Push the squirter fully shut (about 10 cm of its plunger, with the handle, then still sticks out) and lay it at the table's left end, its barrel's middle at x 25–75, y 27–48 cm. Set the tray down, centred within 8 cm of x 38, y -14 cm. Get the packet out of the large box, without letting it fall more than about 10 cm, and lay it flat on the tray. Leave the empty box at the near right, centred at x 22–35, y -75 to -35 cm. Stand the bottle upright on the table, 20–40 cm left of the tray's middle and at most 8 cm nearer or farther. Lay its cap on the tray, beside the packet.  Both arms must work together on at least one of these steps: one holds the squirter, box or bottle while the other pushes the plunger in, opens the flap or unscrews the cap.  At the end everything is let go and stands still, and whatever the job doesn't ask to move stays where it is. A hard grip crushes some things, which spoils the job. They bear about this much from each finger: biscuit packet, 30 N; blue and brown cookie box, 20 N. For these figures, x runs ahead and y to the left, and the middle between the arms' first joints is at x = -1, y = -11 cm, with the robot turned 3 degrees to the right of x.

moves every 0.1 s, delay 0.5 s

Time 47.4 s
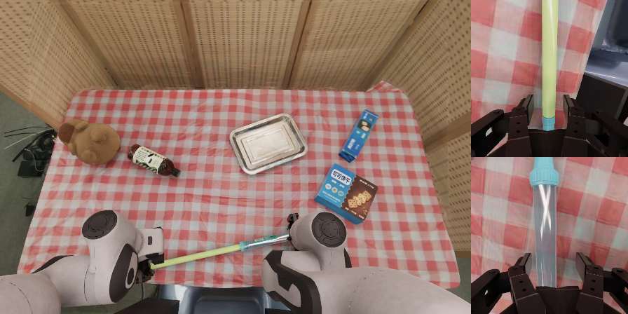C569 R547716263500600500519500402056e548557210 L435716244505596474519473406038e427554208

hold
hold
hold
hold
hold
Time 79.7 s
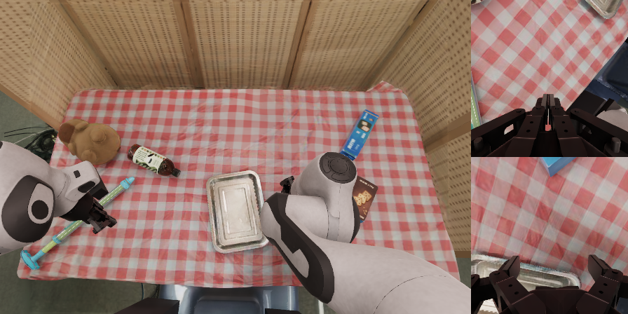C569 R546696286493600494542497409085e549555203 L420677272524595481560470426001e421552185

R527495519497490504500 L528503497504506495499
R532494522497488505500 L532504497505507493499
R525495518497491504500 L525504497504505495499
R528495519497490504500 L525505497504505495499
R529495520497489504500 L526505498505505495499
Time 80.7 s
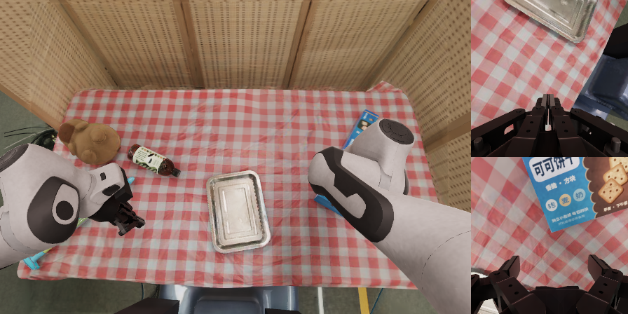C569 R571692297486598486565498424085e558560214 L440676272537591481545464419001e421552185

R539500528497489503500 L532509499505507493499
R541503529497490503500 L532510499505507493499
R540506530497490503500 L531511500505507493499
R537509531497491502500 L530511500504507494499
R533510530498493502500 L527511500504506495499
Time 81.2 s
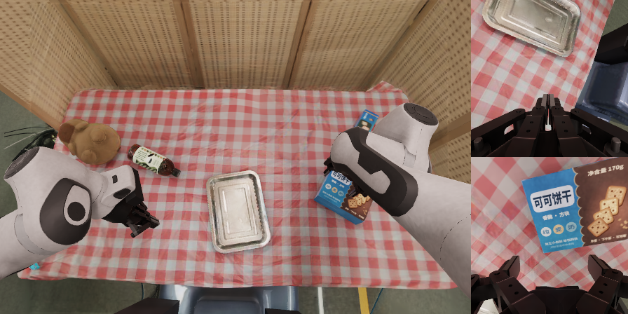C569 R582691303485597482573499432085e563564220 L450676271544588481536464414001e420552185

R527509528498494501500 L523511501504506496499
R522507525498495501500 L519510502503505497499
R517504521498496500500 L515509503503504498499
R513502518499496500500 L512508503502503499499
R510500516499497500500 L510508503502502499499
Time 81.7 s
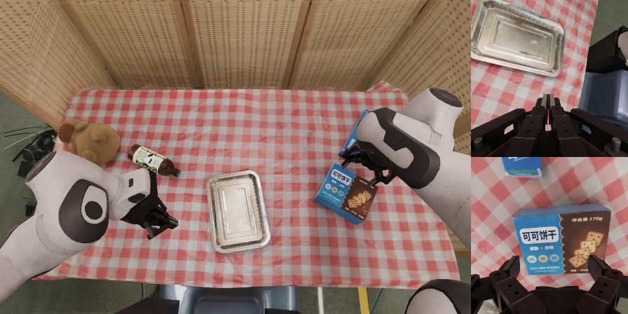C569 R598694311483596478580500440085e570571228 L462676271552583480524464410001e420552188

R508499513 L509508503
R507498512 L508508503502501500499
R506498511 L507508503
R506498511499497500500 L507508503502501500499
R505498511 L506509502
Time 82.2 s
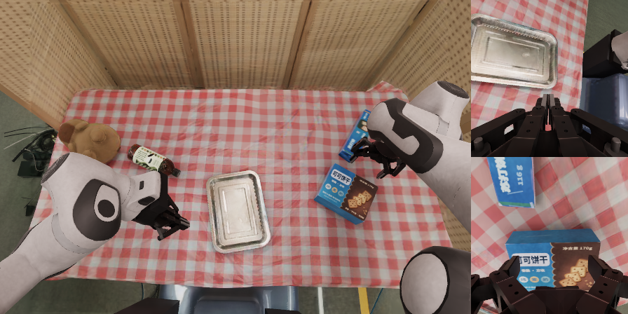C569 R606697316483596477582501443085e575578235 L468677271556580479517465408001e421552191

R503497509 L504509502
R501497508 L502509502
R499496506 L501508502
R498495505 L501508503
R498494505 L501507502
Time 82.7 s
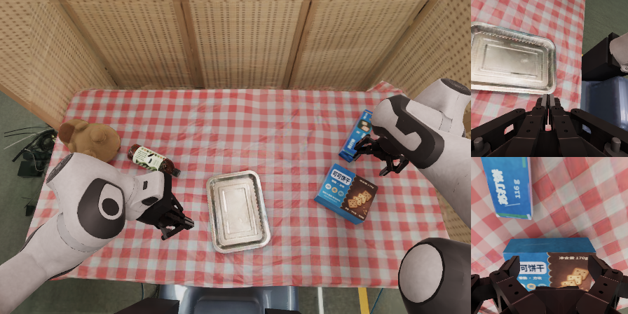C569 R609698318483596476583501444085e576581237 L471677271558578479514465407001e421552192

R498494505 L501505500
R497495505 L500503500
R496497504
R496499502
R497500501
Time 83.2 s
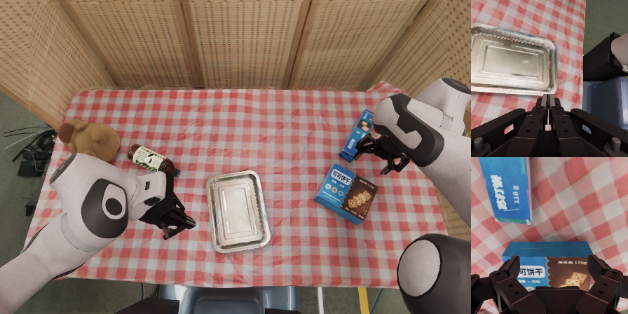C569 R610699319483595476583501445085e577582238 L472678271558579480514466407001e422552193

hold
hold
hold
hold
hold
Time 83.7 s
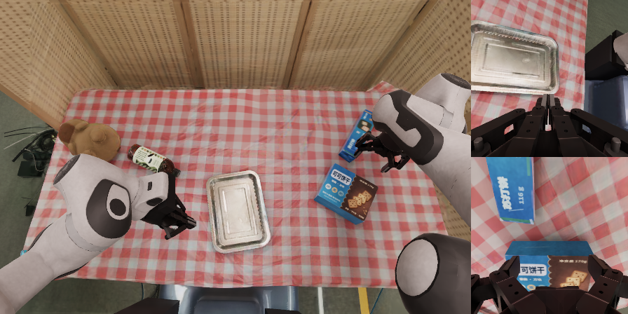C569 R609697321483595475584501446085e577583238 L472679271557580480514466407001e422552194

R501509499 L509501500
R501518499 L518503499
R500531498 L531506499
R500542499 L541510499
R500540500 L538512499
R498536496501500499500 L540513501
R495530493 L541514502
R495521492 L536513503
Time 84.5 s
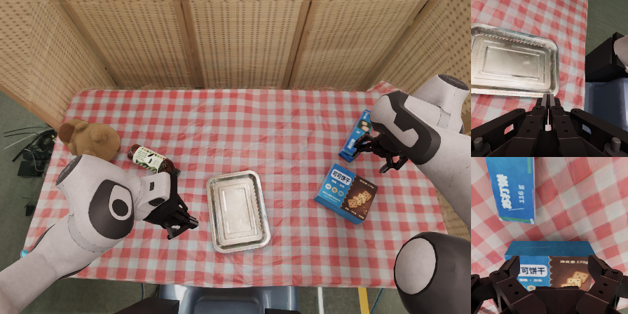C569 R609700320483595474584500446085e577584239 L475679271558579481515467407001e423552195

R490513486501500499500 L540513503
R486507479500500500500 L542514503498498501499
R485503478 L538512504
R482499473499500501500 L540513504
R480496468498501501500 L542514504
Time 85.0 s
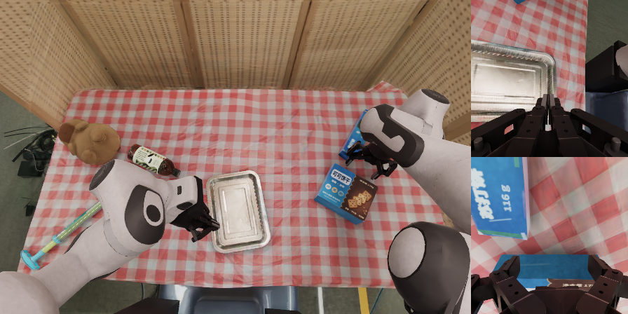C569 R608714318482594472584500446085e579589242 L492682270558579481514467406001e428553200

R481494469498501501500 L538513504
R481494467498504502500 L541514504
R482494466498507502500 L543515504499498501499
R484494469498508502500 L538513505
R486494468498513503500 L541515504
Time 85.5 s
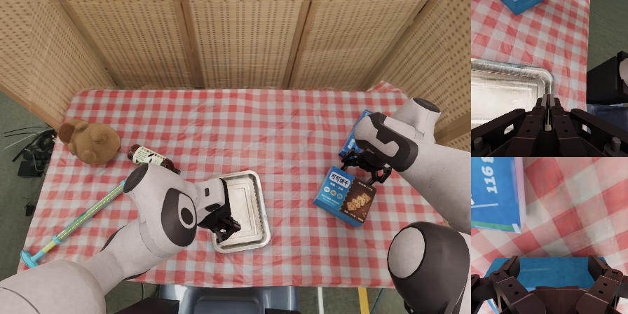C569 R604717312481593469585500447085e578588242 L505685270558579481514467407001e434554205

R488494468499517503500 L543516505
R490494472500516502500 L534514505
R491494471500518502500 L533517505
R490494470500521502500 L532520506499498501499
R488495468499524502500 L530524506
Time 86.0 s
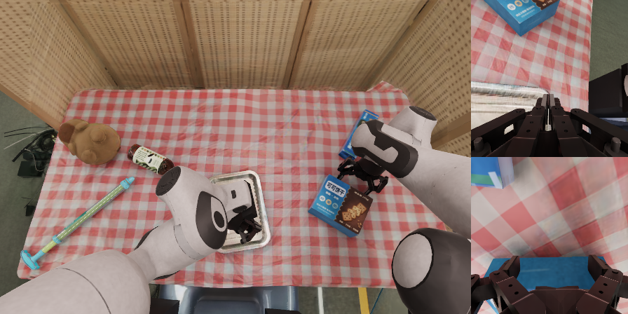C569 R600717303476591466581499441085e578584239 L521689269558579481515467407001e441557212

R487495466499525502500 L528527505
R486495466499526502500 L524530505
R484495466500526502500 L521531505
R482495466500526502500 L519532506
R482494468500525502500 L517530507
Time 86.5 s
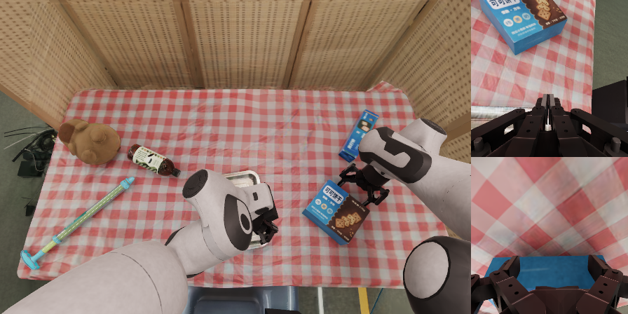C569 R598717295466589469567499425085e579581235 L532694269558579481516466407001e448561218

R485494474500519501500 L513524507
R486494477501517500500 L512520507
R487494481501516500500 L510517506
R487495482501515500500 L510515506
R489495482501514499500 L509514505
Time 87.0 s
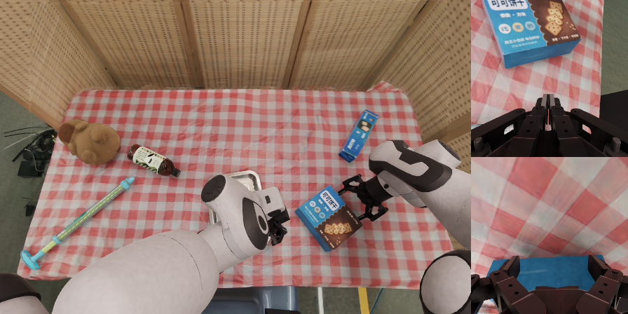C569 R594717287455586476546500411085e580577231 L538703269558580481518465408001e454566224

R490496484501512499500 L508512505
R491496485501511499500 L507511505
R490496485501511499500 L507511505
R491496485501511499500 L507512505
R492496487501510499500 L506510505
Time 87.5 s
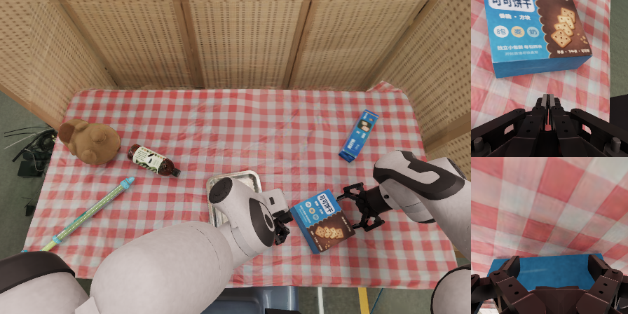C569 R591717282449584483531499405085e579574227 L541709269558579481518465408001e458570228

R494495489501507499500 L504507504
R495495491501506498500 L503505504
R496496492501505498500 L502503504
R496496493501505498500 L502502504
R496496493502505498500 L502502504
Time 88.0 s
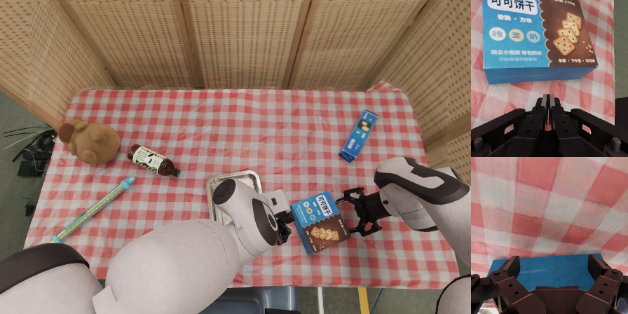C569 R588717280447584487523499403085e579572226 L543712269558579481518465408001e460572230

R496496493501504498500 L502502504
R496497493 L501503503
R497498495 L501502502
R498500498
hold
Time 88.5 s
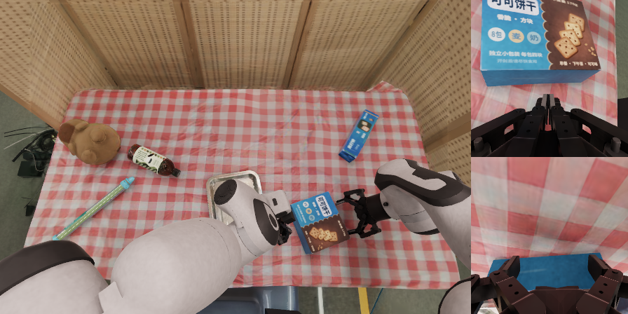C569 R588716279447584489519500402085e578571224 L544712270558579481517466408001e461573231

R500502501
R501502501
R501502501
R501502501
R501502501
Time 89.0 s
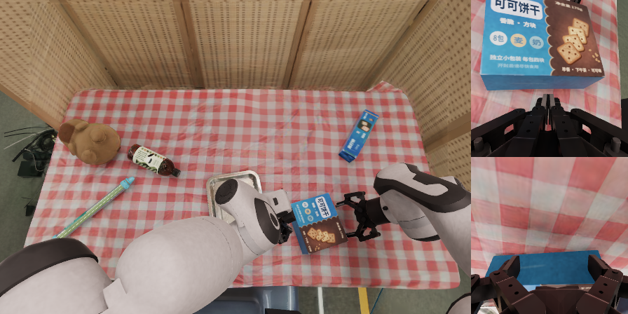C569 R587715277448585491517500402085e577569222 L544713270558580481517466407001e462573231

R501502501
R501502501
R501502501
R496503501500495501500 L505502497500496500499
R491504501499491502500 L512506495501492499499
R484506497498490503500 L520501497501494498499
R479507493497491503500 L526496499502497498499
R477508489497492504500 L527489503502500497499
R472509486496493505500 L530482506501500495499
R471502486499493506500 L533469503503500495499
R470495486502493506500 L537455501504501494499
R470489484507493507500 L536449499505500495499
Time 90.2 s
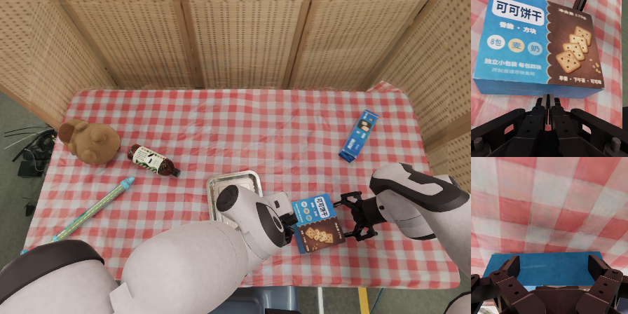C569 R585716277448585488521499402085e577569223 L546713269559580486522468408001e463574231

R469483480510494508500 L535446496505499494499
R464478475513494510500 L531447492505499495499
R460474472515494512500 L528451490504499495499
R456473472517493514500 L526456491505499496499
R453473473518492515500 L525460492505499496499
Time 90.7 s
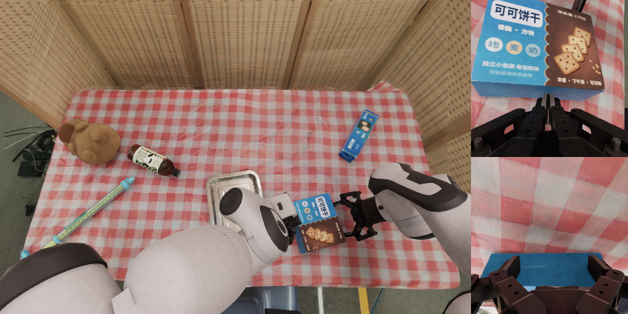C569 R586716278448585490522502403085e577569222 L548711270558581489522472407001e463572228

R453475475519492514500 L525464494505499496499
R453476476519492514500 L525466495505500496499
R454478476520492514500 L525466497506500496499
R455479476521492515500 L526466498506500496499
R454483474521492515500 L528465499507500495499
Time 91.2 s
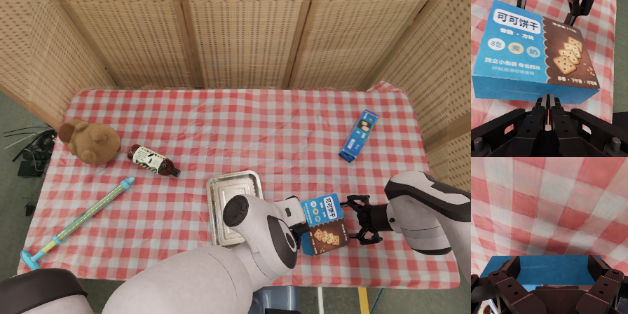C569 R586711277443582509520524405085e577565216 L550701267558582496522479405001e460567222

R453487472521492516500 L529464500507500495499
R453490471521492516500 L531463501508500494499
R452492471521492515500 L533462503508500494499
R452491472522491515500 L535461505508500493499
R452491474523491514500 L537460506508500493499
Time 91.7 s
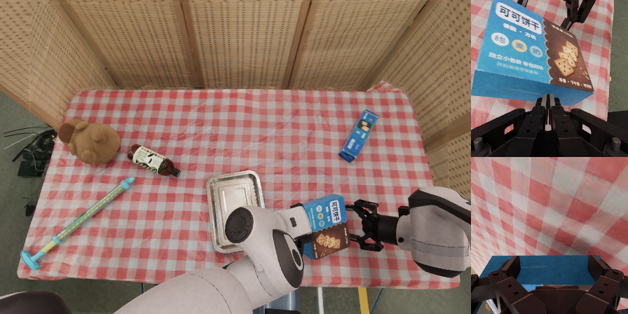C569 R586706276438573530515549414085e577563210 L550696265556583501522487403001e459565217

R452489475523489511500 L537463505507500493499
R453488476522488509500 L537466504506500493499
R454488476516486505500 L536473503503500492499
R456488476511484501500 L535479503500500492499
R457490478503484499500 L533486509498501492499
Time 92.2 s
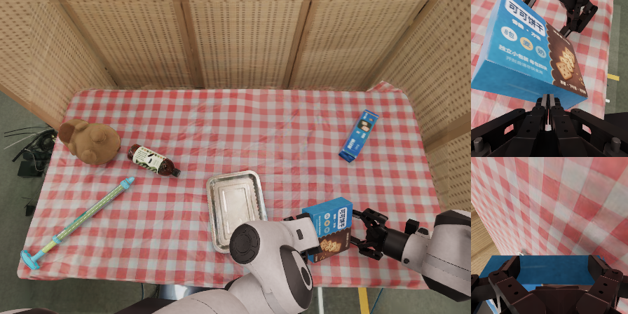C569 R587704273434557549506569428085e581564207 L551692261555583508523495403001e458563214

R459491480497484497500 L530491514496501493499
R462494483491485496500 L530495517494501493499
R465498486485486495500 L530498520493501493499
R466503488481488495500 L529499521493501492499
R467507490479489496500 L529499520493501492499
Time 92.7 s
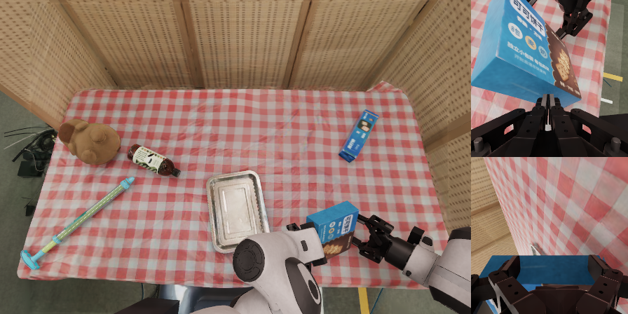C569 R588701272433549555508579440085e583564206 L552692258555583510524496403001e459563213

R466513488478490498500 L530499518493502492499
R465518486477491500500 L530499516493503492499
R464521486477492501500 L530499515494503492499
R463523487478492501500 L530500516494503492499
R462522491482493503500 L529499519496503492499
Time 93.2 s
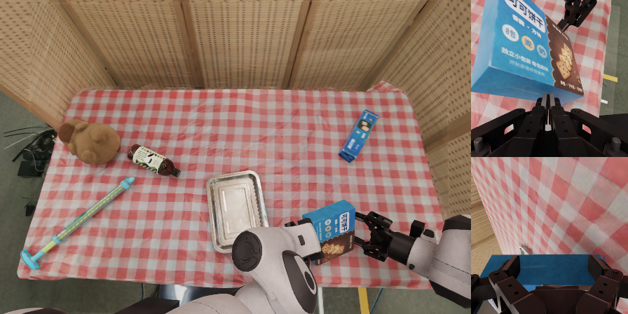C569 R589702272435562544517568429085e580562206 L552695260556583506524490403001e460564215

R461521495486493504500 L530498522497504492499
R459516500492493506500 L530493527499504492499
R457512503497492508500 L531488529500504492499
R455507505501492510500 L532480532501503492499
R453504506503492511500 L533472535502502492499
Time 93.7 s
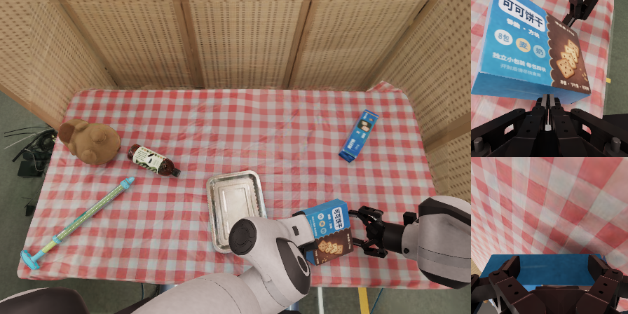C569 R588709273440575526521547414085e578563210 L551702262556583500525484405001e461567220

R451502507505492511500 L533470535502501491499
R450500506507490511500 L533469534502501492499
R449500506508489511500 L532471531501501492499
R449500505508489511500 L531473530501502492499
R449500504508489511500 L531475528500502493499
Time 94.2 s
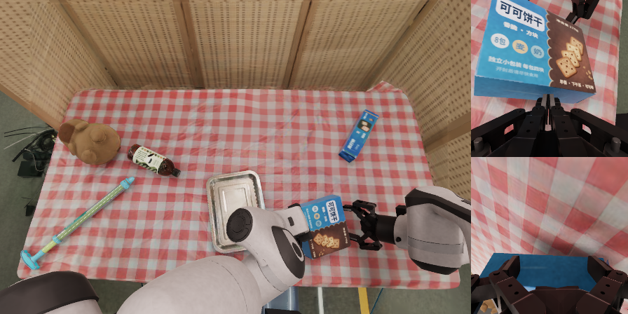C569 R587711278439575526519546413085e579565214 L550703268556583501524485404001e462569222

R449501504508489510500 L530478527500502493499
R452502503506488508500 L529481527499502493499
R455504502504488507500 L528485526498502493499
R459506499500489505500 L527489526497502494499
R463508498496489503500 L525493526496501494499
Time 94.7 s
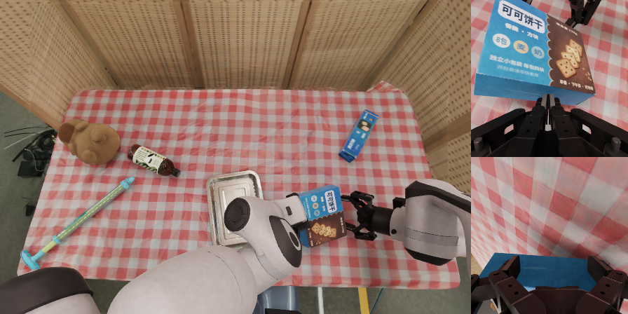C569 R585710287438571534516554417085e581567216 L548701276556583504524489404001e461569224

R463509496490490501500 L524495525494501494499
R464511496484490500500 L524497524493501494499
R461511494479489500500 L524497522492501494499
R459511492476489501500 L525496521491501493499
R460512490474490501500 L526496518491501493499
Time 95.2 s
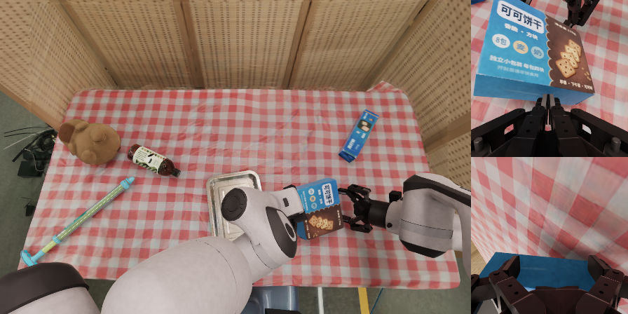C569 R584711292437569535517556419085e581569218 L547702280556582504523488403001e461569225

R461514489472490500500 L528496516491502493499
R463515487471491500500 L530496514491502493499
R465515486471492500500 L532496512491502493499
R465513484472492500500 L534494509491502492499
R465511483473493501500 L536491507492503492499
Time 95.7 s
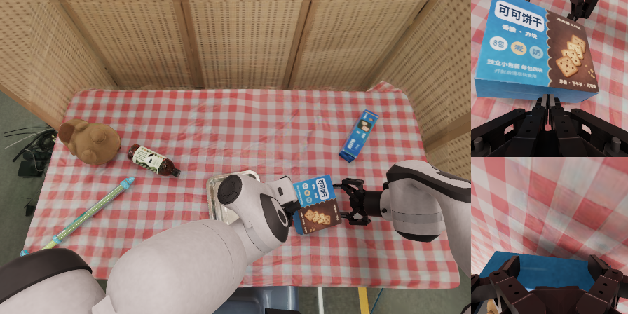C569 R582713294440578519521538410085e579571223 L545706285557582498524481405001e461572229

R463506483478493503500 L538485506494503492499
R461503482482494504500 L539479507496503492499
R467498485487496504500 L532485504496502494499
R471495487491496505500 L526490501496501495499
R474493488493497505500 L521495498495501497499
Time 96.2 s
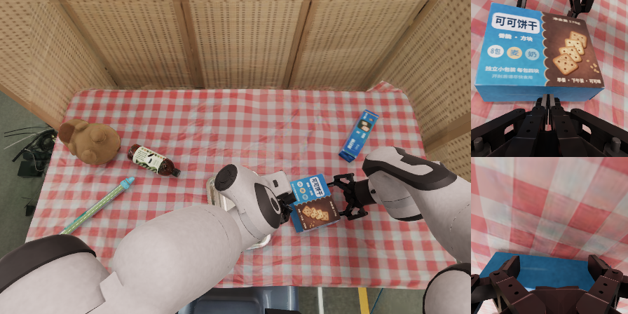C569 R582718295448585493525508403085e577575230 L545709286559580491522473406001e461574233

R477492490494497504500 L518498497495500497499
R479491491495497504500 L515500497495500498499
R481490493496498504500 L513501497495500498499
R483489494496498503500 L512501496495500498499
R485488495497498503500 L510501496495500498499
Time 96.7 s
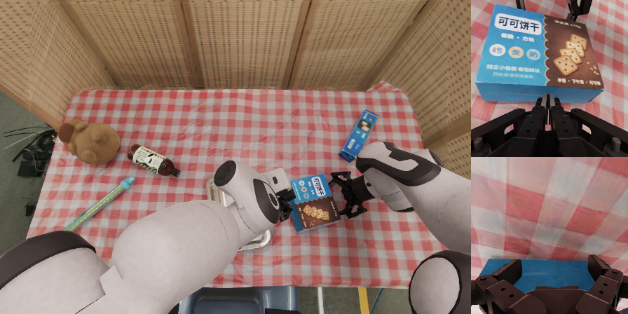C569 R582719294449585488525501403085e576576232 L545709287560579490522472406001e461575234

R487487496497499502500 L508501497496500499499
R488487497498499502500 L508500497496500499499
R488487497498499502500 L508499498496500498499
R488488496498499502500 L509497498496500498499
R488490495497499502500 L509496499496500498499
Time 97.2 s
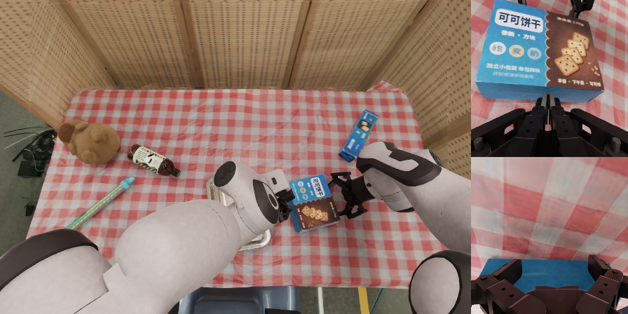C569 R582719294449585488525501403085e576576232 L544711287559580489522471407001e461576235

R488491495497499503500 L509495499497500498499
R488491495497498502500 L509495499497500498499
R488492495498498502500 L509495499497500498499
R488493495498498502500 L509495499497500498499
R488494495498498502500 L510495499497500498499
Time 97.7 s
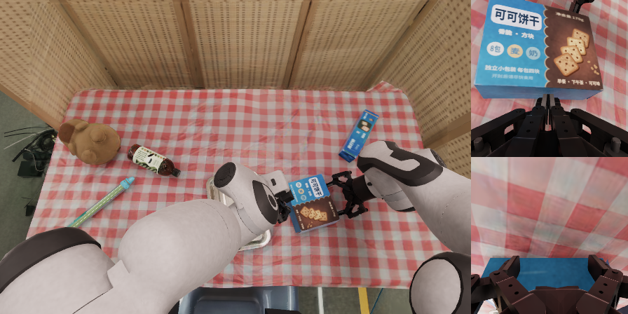C569 R582718295449585488524501403085e576576232 L544712286559580489523470407001e462576235

R489495495498498502500 L510495499497500498499
R489495495498498502500 L510495499497500498499
R489495495498498502500 L510495499497500498499
R489495495498498502500 L510495499497500498499
R489495495498498502500 L510495499497500498499
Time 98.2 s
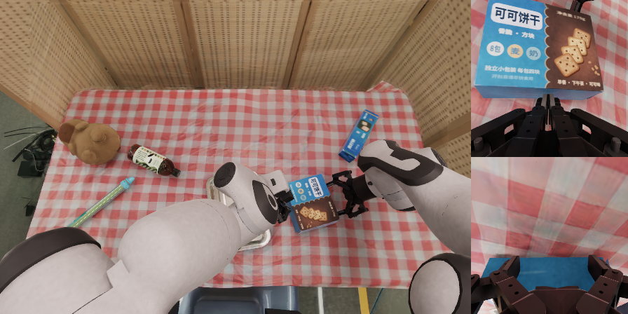C569 R582717294449585488524500403085e575575232 L544712286559580489523470407001e462576235

R489495495498498502500 L510495499497500498499
R489495495498498502500 L510495499497500498499
R489495495498498502500 L510495499497500498499
R492496495498499502500 L503502496496500499499
R496496495 L497509494495500500499
R488498492497498503500 L505505495496500499499
R480501489496497504500 L514500498497501498499
R474503487496496504500 L521491500498501496499
R468506484495495505500 L527484501499502495499
R467498484499496506500 L532470499500501495499
R465489485502496506500 L537456497502501494499
R467484482506496507500 L537450494503500494499
R468479477510496508500 L537446490504500495499
R468477471513496509500 L537446484505501495499
R467477467516495510500 L536449480505501495499
R464479464517495511500 L535454478506502495499
R462481463518494512500 L534458478506501495499
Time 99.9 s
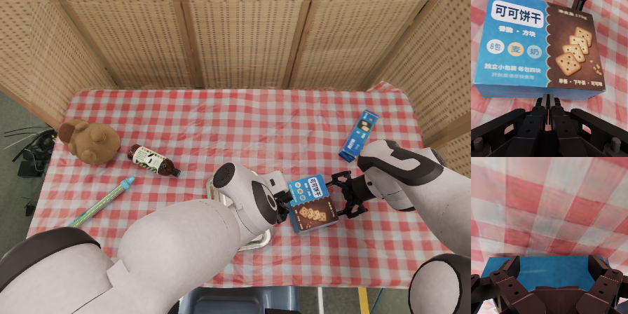C569 R581716294448585489524502403085e575574230 L543711286558581490523472407001e461575234

R460482463518493513500 L533461479506501496499
R458483463519492513500 L533463480506502496499
R460483464519493513500 L534465480506501495499
R461483464520493512500 L534466481505501495499
R464484463520493512500 L534466481506501495499
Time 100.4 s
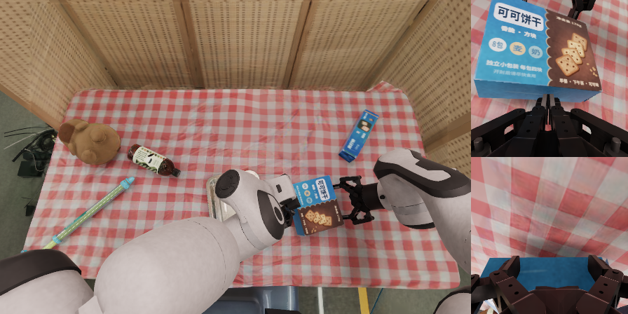C569 R583709290443582508521524405085e574568222 L545702281558582496523480405001e459569227

R466485463521493512500 L534467481506501495499
R464489461521493513500 L534467482506501495499
R463493460521494514500 L534467482506501495499
R461496459521494514500 L537465484507501494499
R460498460521493514500 L540463486507501493499
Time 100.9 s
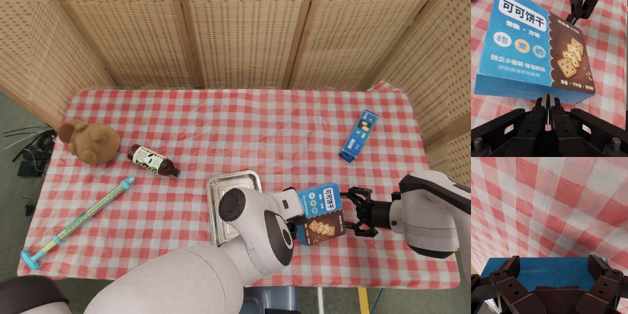C569 R584705283437572530517550415085e576564214 L547696273556583503523488403001e458565220

R459498461521492512500 L544461488507501493499
R459498462521491511500 L547460490507501492499
R458497463519489509500 L547464491505502492499
R457496463517487506500 L546468491504502491499
R458496469510486502500 L544476495500502491499
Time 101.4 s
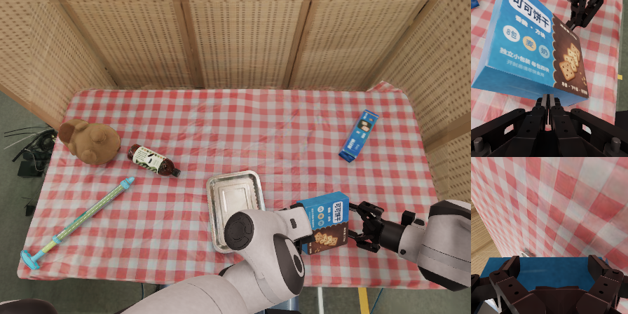C569 R585702276433556549508571430085e580563209 L549693266554584509524496403001e458563215

R459496474504485499500 L541483498497501491499
R460498479496485497500 L539489505495501491499
R462500482491485495500 L537494508493502492499
R466504485485487494500 L537497511492502491499
R469506488482488494500 L537498515491502491499
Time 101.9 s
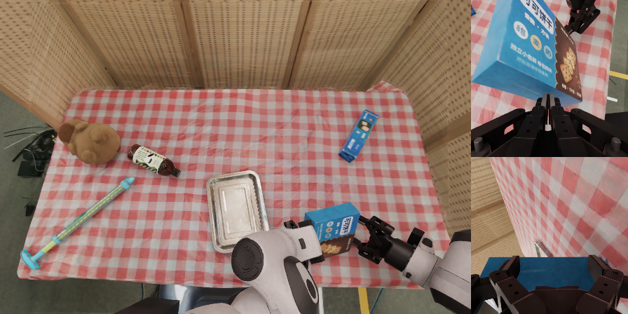C569 R587700271432544558505582443085e583564206 L551691259553584513524500403001e458563213

R469511489479489495500 L538497516492503491499
R469515489478490496500 L539496515492503490499
R466521486476491498500 L541494512492503490499
R462527483475491500500 L542492511493504489499
R460529481476491501500 L543492511493504489499
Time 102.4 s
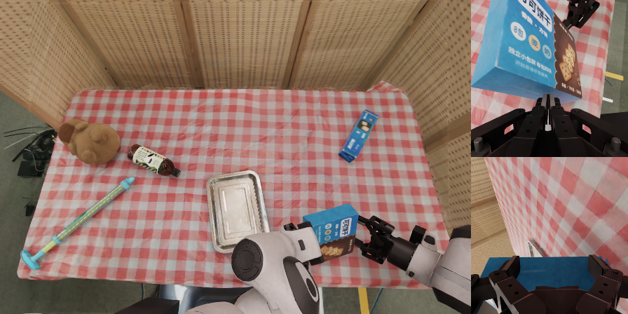C569 R587700271433556549515574435085e580563206 L551694259554584509525494403001e459564214

R459531482476491502500 L544492513494504489499
R458531485480492503500 L544492516495505489499
R458530489483492503500 L544492520496505489499
R455525494489492506500 L544488524498505489499
R453520497494492508500 L545484527500506489499
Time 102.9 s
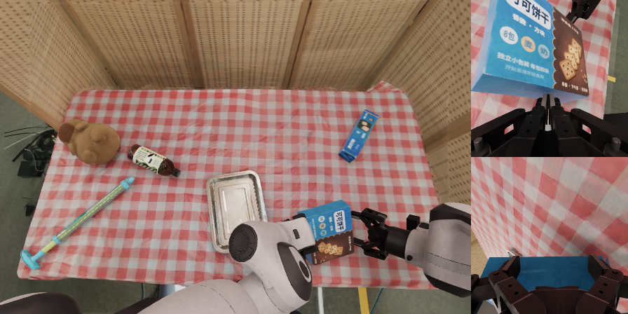C569 R587705272437570533520556420085e576562209 L550699261555583503525487404001e460566218

R452514499499492510500 L546475531502504489499
R450510500502492512500 L547467535503503489499
R449507501504492512500 L547462536503502489499
R448506501506491512500 L547460537503502489499
R447505500508490512500 L545461535503502490499
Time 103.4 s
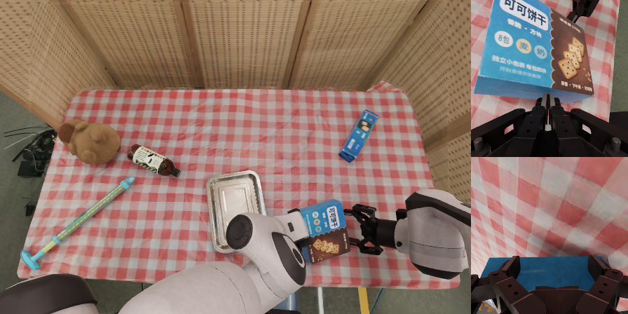C569 R586711274439576523521544412085e577564214 L549704264556583500525484404001e462568222

R446505499508489512500 L544463533502502490499
R445505498509488512500 L544464531502502490499
R444504497509488512500 L543465530501502490499
R444504497509487511500 L543467528501502490499
R443505497508487510500 L543470527500502490499
